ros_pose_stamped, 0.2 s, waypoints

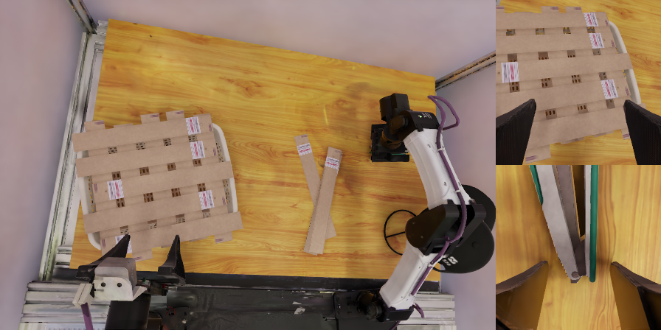R 468 -381 22, -6 -52 -85, -100 9 1, 62. L 238 272 280, 93 -11 -35, -3 -98 22, 85. Camera 302 198 827, 13 -19 -97, -2 -98 19
right_pose: {position: {x: 0.4676, y: -0.3811, z: 0.0220}, orientation: {x: 0.651, y: -0.708, z: 0.180, w: 0.206}}
right_gripper: {position: 0.0620}
left_pose: {position: {x: 0.2376, y: 0.2716, z: 0.2804}, orientation: {x: 0.819, y: 0.049, z: 0.563, w: 0.099}}
left_gripper: {position: 0.0852}

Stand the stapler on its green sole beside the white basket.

right_pose: {position: {x: 0.4691, y: -0.3841, z: 0.0180}, orientation: {x: 0.654, y: -0.705, z: 0.182, w: 0.204}}
right_gripper: {position: 0.0631}
left_pose: {position: {x: 0.2376, y: 0.2716, z: 0.2804}, orientation: {x: 0.818, y: 0.049, z: 0.564, w: 0.099}}
